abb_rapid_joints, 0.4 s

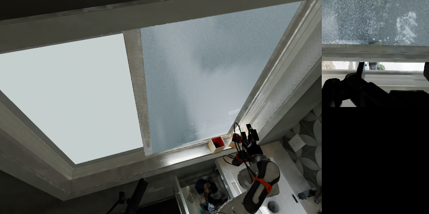R joints 30 20 13 -88 102 131 -26, 641 -519 416, 100 -1 1, -1 3 100, 88. Camera 154 -15 1387, 57 -6 -82, -11 -99 0
MoveAbsJ [29.7,20.4,13.1,-88.4,101.9,130.7,-26.0], vmax, fine, tool0;
g_MoveTo 87.8;

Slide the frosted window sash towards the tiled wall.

MoveAbsJ [29.5,18.9,13.0,-90.0,100.6,130.5,-23.9], vmax, fine, tool0;
